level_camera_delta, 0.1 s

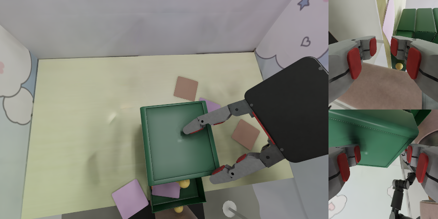R 139 383 5, -58 75 -33, 44 -6 -90, 106. L -35 623 -224, 40 33 86, 13 -95 30, 37. Camera 629, 11 95 28, 99 -12 0

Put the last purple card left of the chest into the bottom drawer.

R500500500500500500499 L500500500500500500501
